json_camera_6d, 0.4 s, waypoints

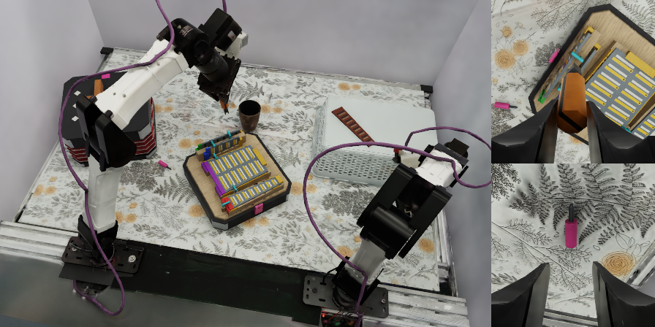R 411 134 1030, -4 39 92, 99 -12 9, 33. L -58 -171 1014, 25 13 96, 90 34 -28, 20. Camera 988, 1 -57 -82
{"right": {"position": [0.411, 0.134, 1.030], "rotation": [-0.141, -0.914, 0.381, 0.989, -0.115, 0.090], "gripper": 0.033}, "left": {"position": [-0.058, -0.171, 1.014], "rotation": [0.364, -0.931, 0.035, 0.897, 0.340, -0.281], "gripper": 0.020}}

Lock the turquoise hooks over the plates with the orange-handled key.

{"right": {"position": [0.412, 0.134, 1.030], "rotation": [-0.143, -0.913, 0.382, 0.989, -0.117, 0.089], "gripper": 0.034}, "left": {"position": [-0.002, -0.211, 1.123], "rotation": [0.524, -0.841, -0.135, 0.762, 0.534, -0.365], "gripper": 0.000}}
